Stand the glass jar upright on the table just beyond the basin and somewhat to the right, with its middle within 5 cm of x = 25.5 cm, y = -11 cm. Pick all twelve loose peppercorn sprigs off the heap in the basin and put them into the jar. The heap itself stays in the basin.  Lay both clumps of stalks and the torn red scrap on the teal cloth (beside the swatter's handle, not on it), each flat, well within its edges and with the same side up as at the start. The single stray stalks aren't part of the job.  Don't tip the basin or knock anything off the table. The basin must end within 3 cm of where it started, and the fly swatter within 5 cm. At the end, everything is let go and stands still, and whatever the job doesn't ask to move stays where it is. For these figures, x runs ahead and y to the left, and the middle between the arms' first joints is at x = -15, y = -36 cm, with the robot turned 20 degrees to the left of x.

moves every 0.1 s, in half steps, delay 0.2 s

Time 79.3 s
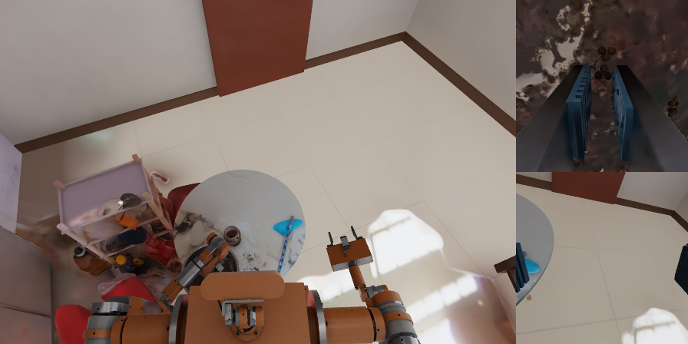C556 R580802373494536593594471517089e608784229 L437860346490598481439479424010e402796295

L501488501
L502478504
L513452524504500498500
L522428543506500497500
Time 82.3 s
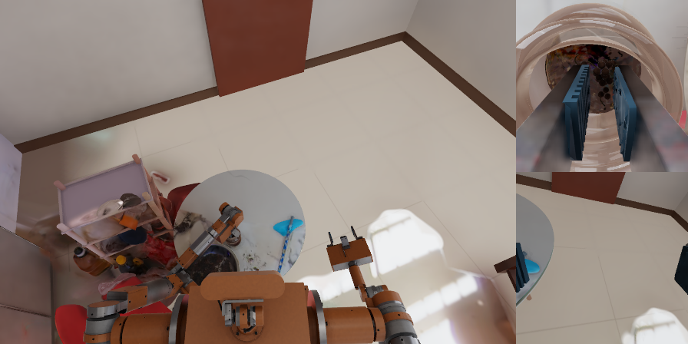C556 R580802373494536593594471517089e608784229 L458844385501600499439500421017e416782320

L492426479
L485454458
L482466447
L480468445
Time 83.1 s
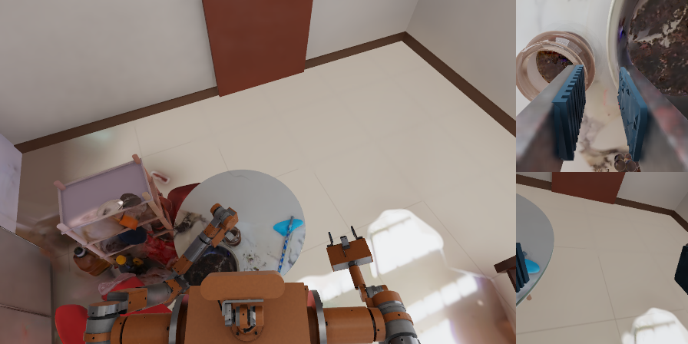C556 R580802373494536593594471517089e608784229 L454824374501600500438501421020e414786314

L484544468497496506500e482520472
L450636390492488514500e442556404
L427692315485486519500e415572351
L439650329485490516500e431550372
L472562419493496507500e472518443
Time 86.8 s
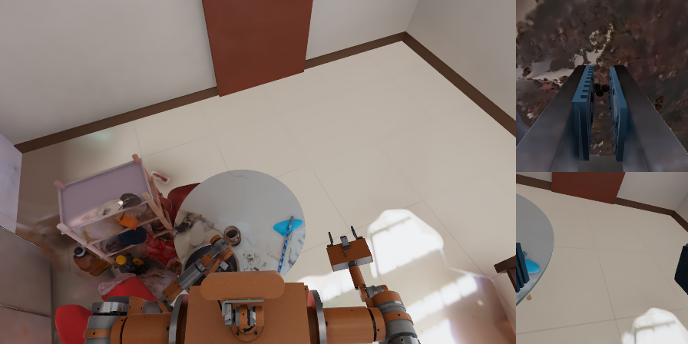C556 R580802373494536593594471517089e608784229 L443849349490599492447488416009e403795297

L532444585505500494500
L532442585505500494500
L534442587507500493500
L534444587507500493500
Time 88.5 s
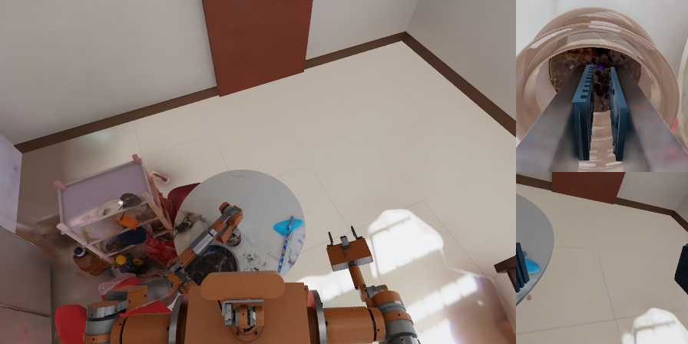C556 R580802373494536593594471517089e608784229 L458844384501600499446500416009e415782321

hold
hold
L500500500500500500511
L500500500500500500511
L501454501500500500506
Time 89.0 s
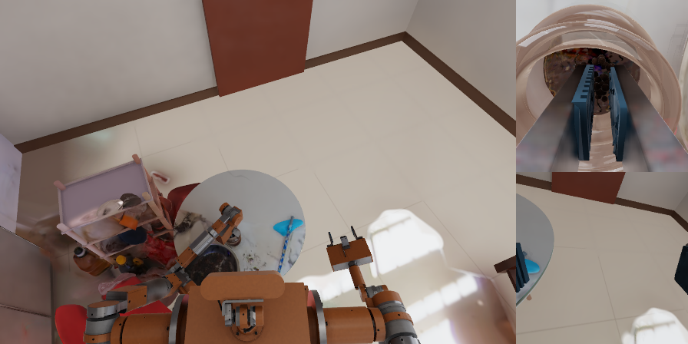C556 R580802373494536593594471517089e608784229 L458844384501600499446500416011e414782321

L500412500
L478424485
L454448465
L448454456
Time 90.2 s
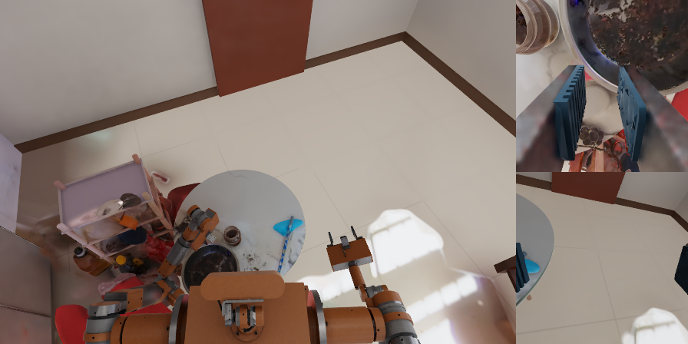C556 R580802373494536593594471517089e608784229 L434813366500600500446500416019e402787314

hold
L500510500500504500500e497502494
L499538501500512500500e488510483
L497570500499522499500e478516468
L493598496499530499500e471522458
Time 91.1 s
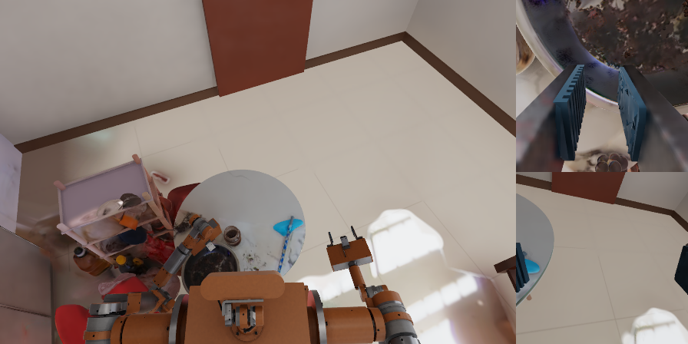C556 R580802373494536593594471517089e608784229 L433837366503600500425502434019e395792304

L475586474499526501500e476510461
L484552479499516501500e485506475
L494518492e494502492
hold
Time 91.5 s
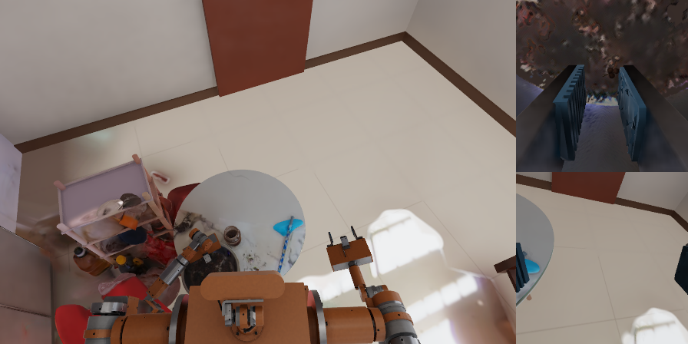C556 R580802373494536593594471517089e608784229 L428858361502600499412501453019e389795295

hold
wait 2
L499504499
L499508499
L499510499501500501500
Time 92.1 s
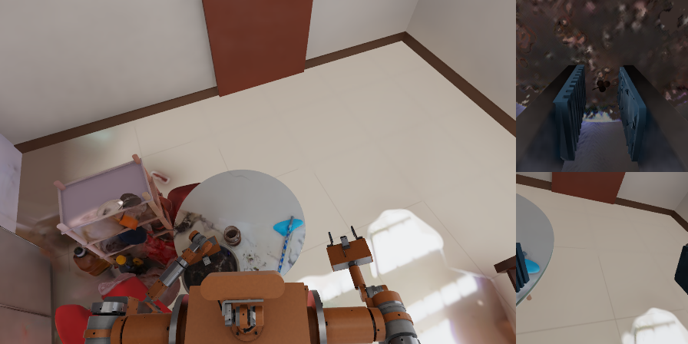C556 R580802373494536593594471517089e608784229 L428859360502600498411501454019e388796293

L497508500
L499506499
L499506499
L499508499
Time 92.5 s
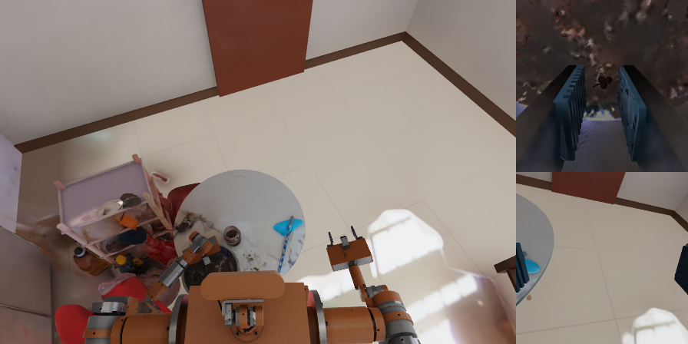C556 R580802373494536593594471517089e608784229 L427861360501600500411501454019e388796293

L500508500
L500506500
L500506500
L500500500
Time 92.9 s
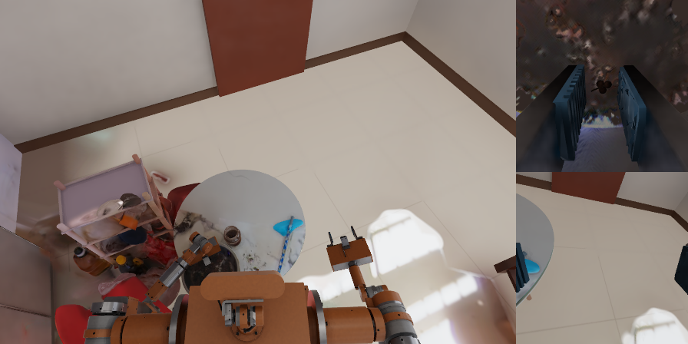C556 R580802373494536593594471517089e608784229 L427862360501600500411501454019e388796293

L500500500
L500500500
L500496500
L499496499
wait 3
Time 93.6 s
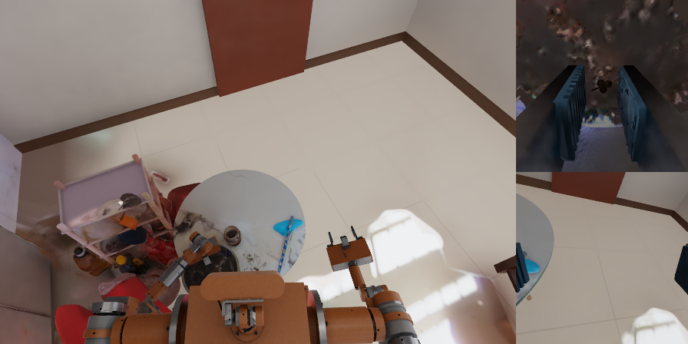C556 R580802373494536593594471517089e608784229 L427862361501600500411501454019e388796293

hold
L500500500500500500487
L500500500500500500487
L501500499500500500495
hold
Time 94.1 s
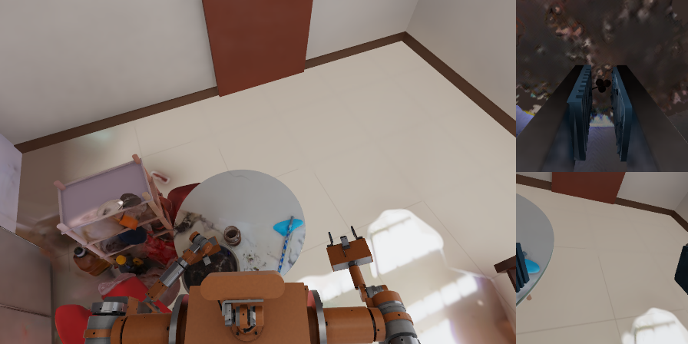C556 R580802373494536593594471517089e608784229 L427862361501600500411501454009e388796293

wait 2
L500500500500500500506
hold
L500490500
L500478500
L504440504
L507406507
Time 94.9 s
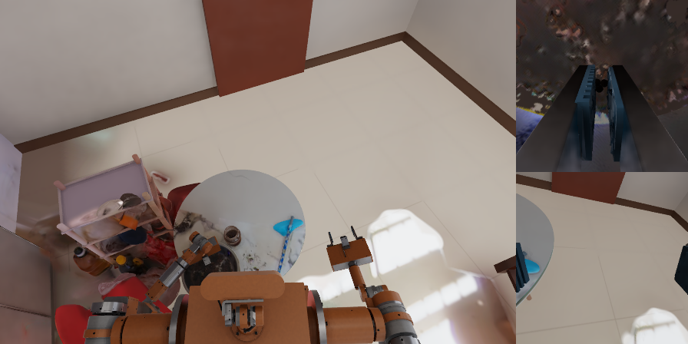C556 R580802373494536593594471517089e608784229 L427861360501600500411501455007e388796294

L535412530
L558430549
L570436557
L572440560
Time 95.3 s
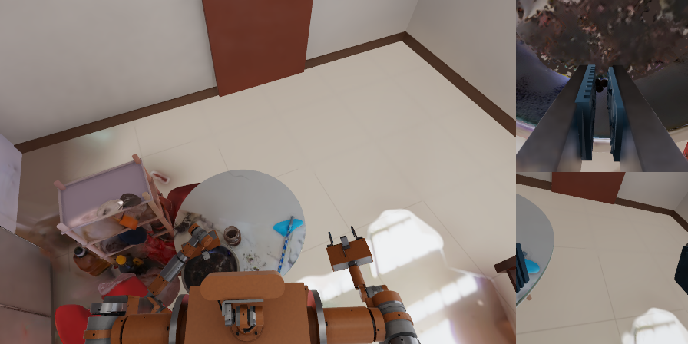C556 R580802373494536593594471517089e608784229 L430844363500600499411500454007e392794300

L574442559
L572442560
L572440560
L572440557
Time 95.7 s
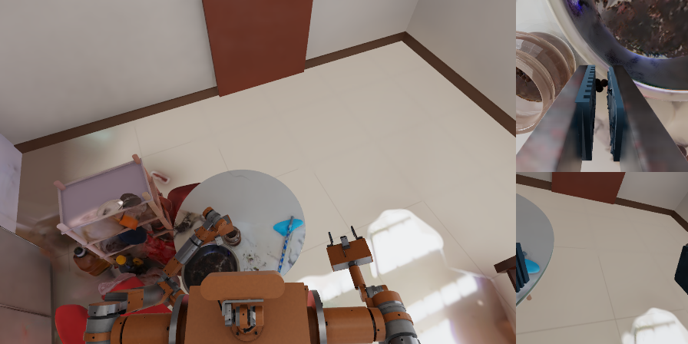C556 R580802373494536593594471517089e608784229 L446832376501600500411500454007e405787315

L542464534
L510488510
hold
hold
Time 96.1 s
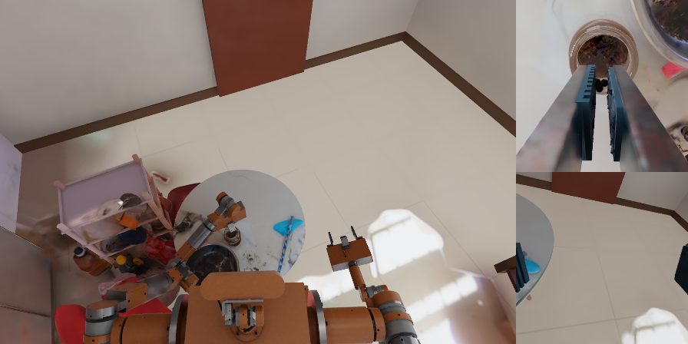C556 R580802373494536593594471517089e608784229 L459822385502600501410502456007e416778326

hold
L503526503e498506493
L504584504e494516480
L500626500e491524472
L494604492e492520476
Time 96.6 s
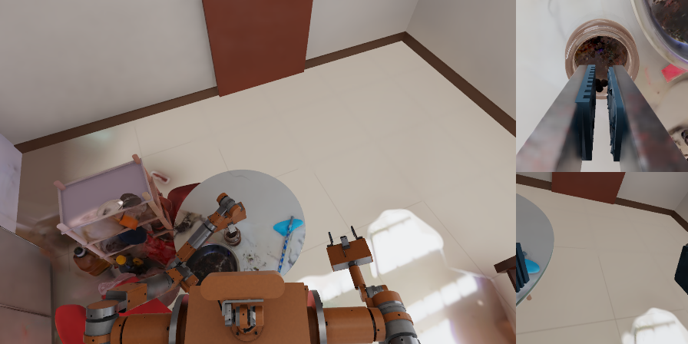C556 R580802373494536593594471517089e608784229 L459827385502600500411502455007e416779325

L494544492e497508489
L498508496
hold
hold
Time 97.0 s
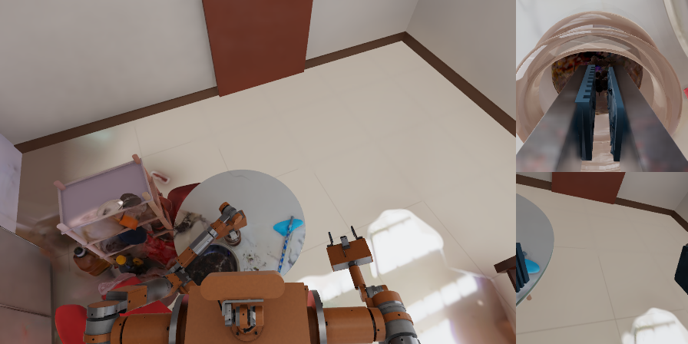C556 R580802373494536593594471517089e608784229 L458843385501600500411501454007e415782321

hold
L500500500500500500514
L500500500500500500513
L500456500500500500506
L500412500
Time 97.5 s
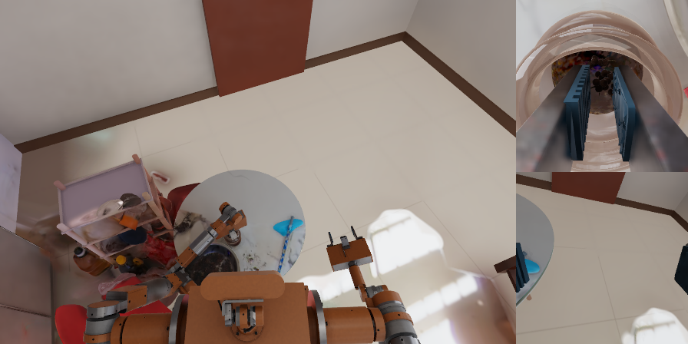C556 R580802373494536593594471517089e608784229 L458843385501600500411501454016e415782321

L488428486
L474456464
L468466453
L468468453
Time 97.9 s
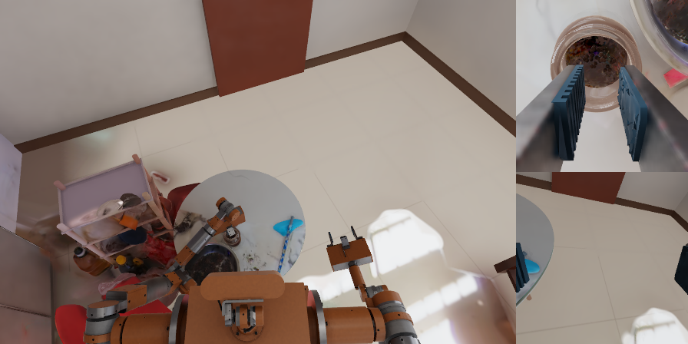C556 R580802373494536593594471517089e608784229 L456830382501600500411501455020e414781322

L482482475
L497498494
hold
hold
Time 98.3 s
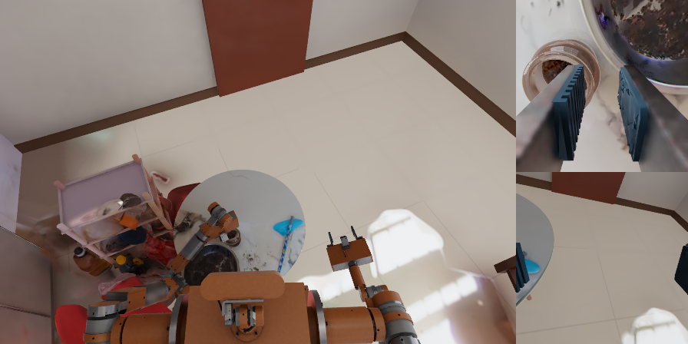C556 R580802373494536593594471517089e608784229 L451824375501600500411501455020e411785317

L494512492500496497500e495508487
L484542468495486490500e483528454
L468576434490472485500e471546415
L448598410488462481500e457556380
L433604393487458482500e452554356
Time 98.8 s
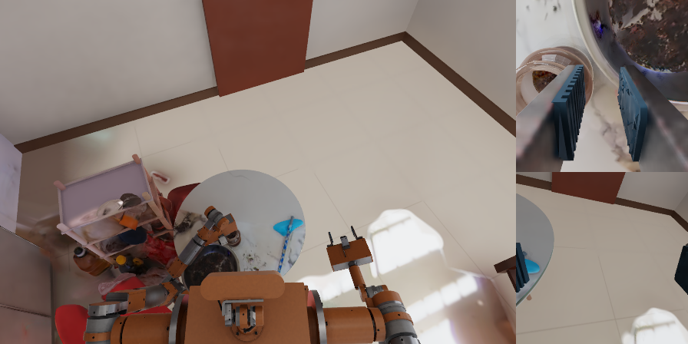C556 R580802373494536593594471517089e608784229 L449831370506600498415504448020e408789309

L422596385488456486500e452540350
L421578392491460492500e456526357
L430556409493468496500e466512385
L454532440496480499500e477504429
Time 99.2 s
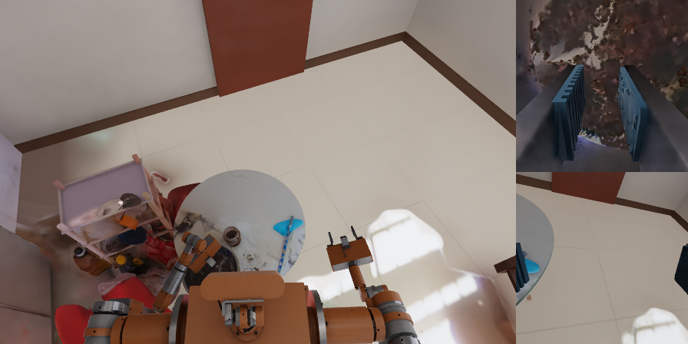C556 R580802373494536593594471517089e608784229 L434851349520598495436509423020e399799282

L482512475497494500500e491500472
L497502494
hold
hold
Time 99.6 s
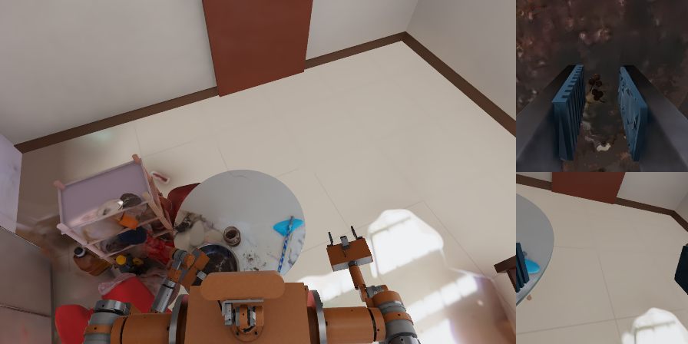C556 R580802373494536593594471517089e608784229 L425857338521598494446507416020e394800267

hold
L503504500
L506506500
L507506501
L506504500
L504506498
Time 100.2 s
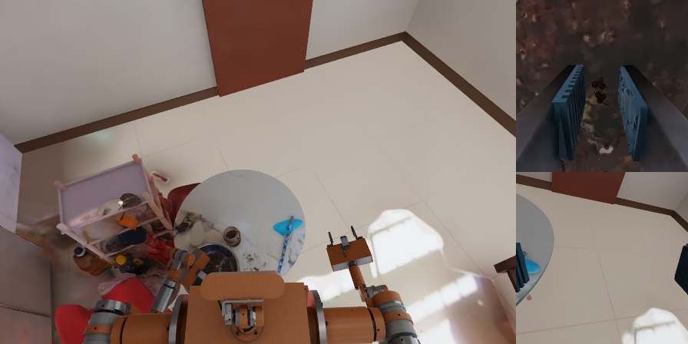C556 R580802373494536593594471517089e608784229 L426858338521598495447507416020e394800267

L504508498
L503508500
L503506500
L501506499
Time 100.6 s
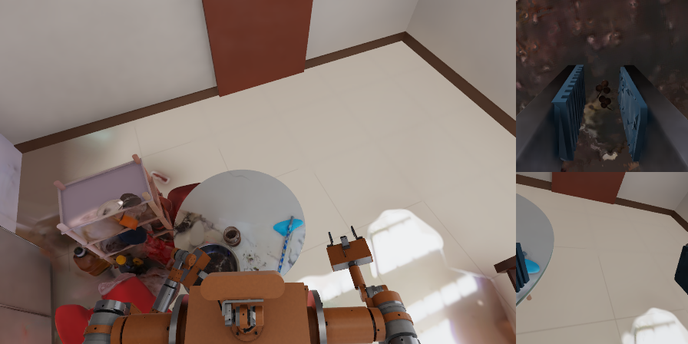C556 R580802373494536593594471517089e608784229 L427859339521598495447507416020e395800267

L501508499
L503508500
L501506499
L500500500
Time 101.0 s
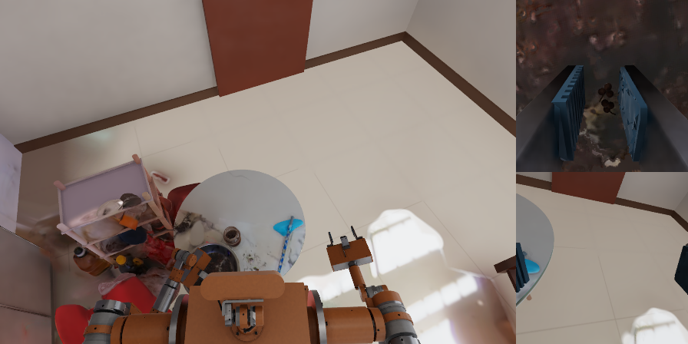C556 R580802373494536593594471517089e608784229 L427860339521598495447508416020e395800267

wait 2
L499498499
L499496499
hold
L500500500500500500487
L500500500500500500487
L501500499500500500495
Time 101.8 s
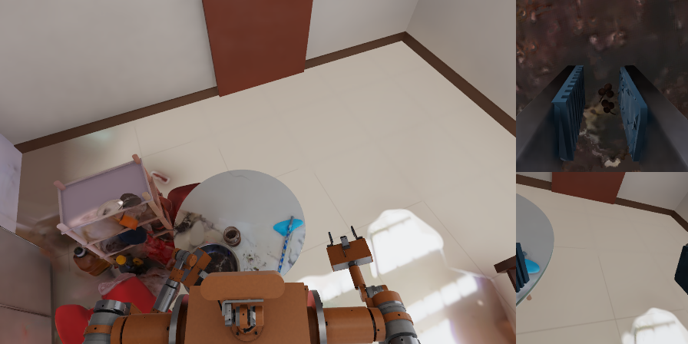C556 R580802373494536593594471517089e608784229 L427860339522598496447508416016e395800267

hold
L497488500
L496478502
L518464533502500504500
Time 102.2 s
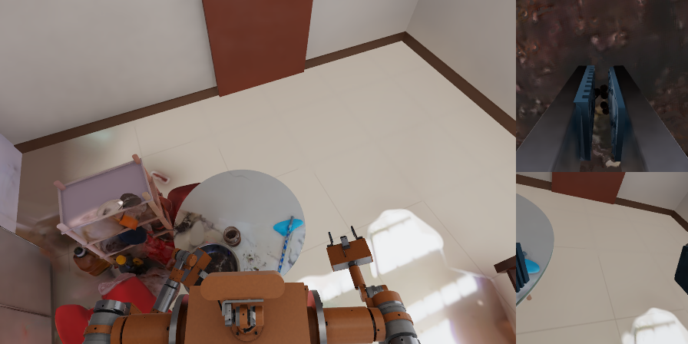C556 R580802373494536593594471517089e608784229 L427860339522598495447508416008e395800268

L540452563503500508500
L550446575504500507500
L549446574503500508500
L549446574503500508500
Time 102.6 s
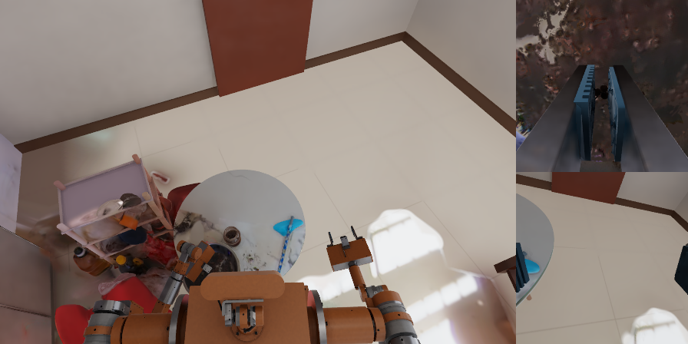C556 R580802373494536593594471517089e608784229 L432852347518598496446506416008e400799277

L549446574503500508500
L547446572505500510500
L549446574505500510500
L547446572503500508500
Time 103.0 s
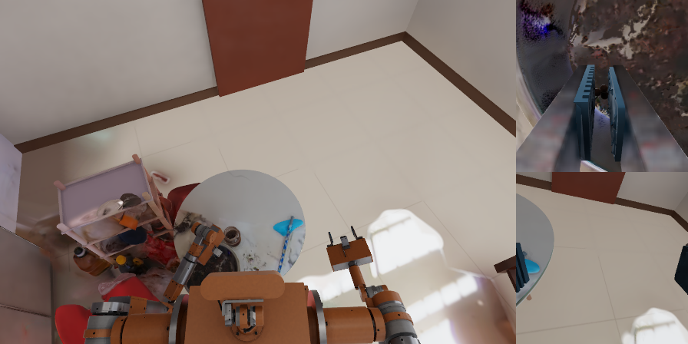C556 R580802373494536593594471517089e608784229 L442841362511599497446503416008e410795295

L547444572503500508500
L549444574503500508500
L550444572503500508500
L528468540
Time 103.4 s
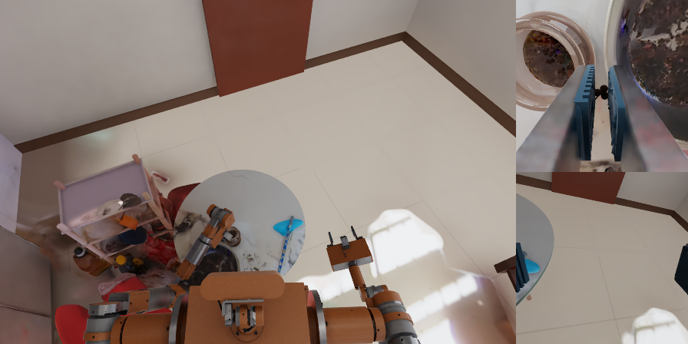C556 R580802373494536593594471517089e608784229 L452830377504600499446501416008e420786311

L506490511
hold
hold
hold
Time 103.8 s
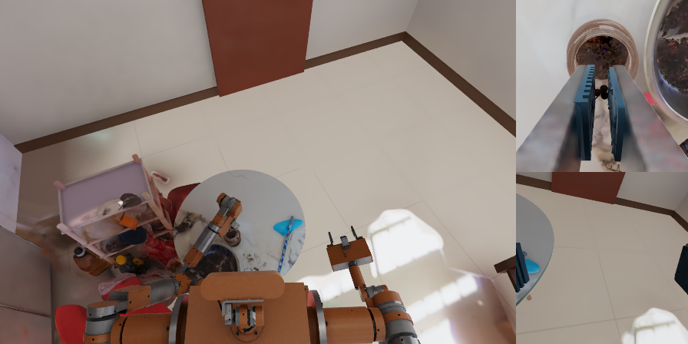C556 R580802373494536593594471517089e608784229 L459823385501600501445501416008e425779320

hold
L503524503e494504497
L504580504e483514489
L499620499e473520482
L493598493e478516485
L494542495e491506495
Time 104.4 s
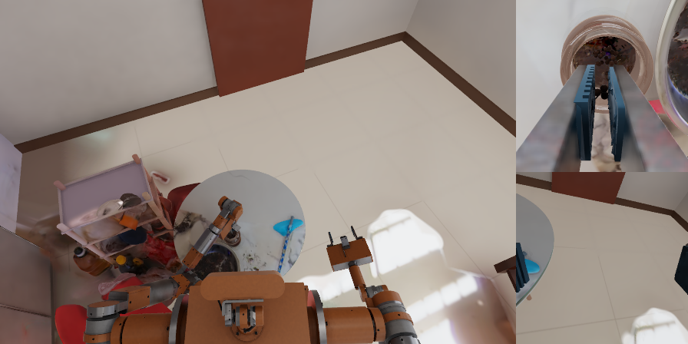C556 R580802373494536593594471517089e608784229 L459834386501600501446501416008e423781319

L497510494
hold
hold
hold
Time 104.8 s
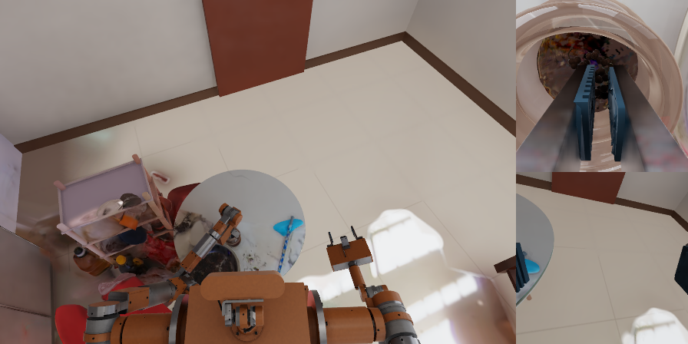C556 R580802373494536593594471517089e608784229 L457845384500600499446499416008e420783317

L500498500500500500513
L500498500500500500512
L500456500500500500506
L500412500
L481420476
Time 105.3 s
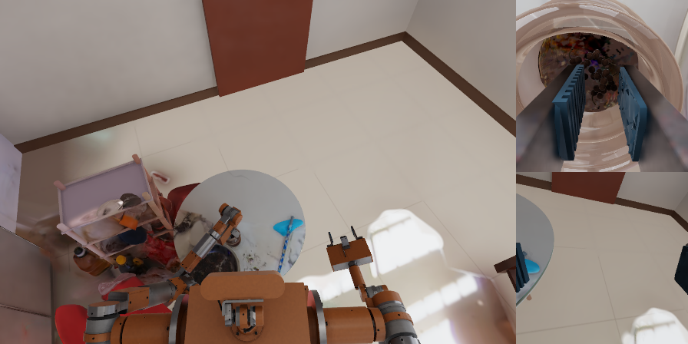C556 R580802373494536593594471517089e608784229 L457843384500600499446499416020e420783316

L459444450
L475474465
L494496492
hold
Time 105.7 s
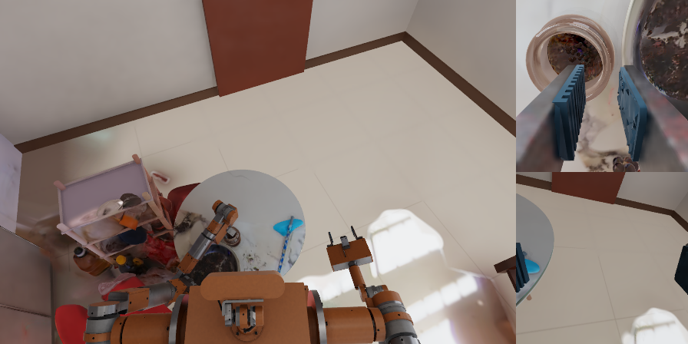C556 R580802373494536593594471517089e608784229 L453828378501600500446500416020e420784315

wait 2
L491518486498502496500e491512483
L465564447493502487500e467540436
L429608400488500478500e443564380
L399624366489498476500e425568338
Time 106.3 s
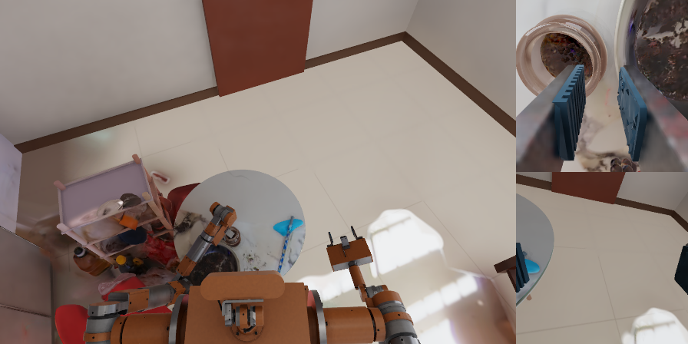C556 R580802373494536593594471517089e608784229 L451830376504600500445502416020e417787309

L384612352494498483500e423552325
L392582367497498489500e433530343
L425546413e458510399
L468518464e483502459
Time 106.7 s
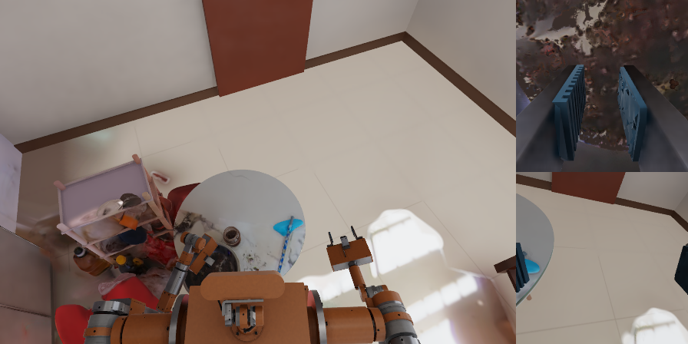C556 R580802373494536593594471517089e608784229 L430854348519598494446505416020e404799281

L494504492
hold
hold
hold
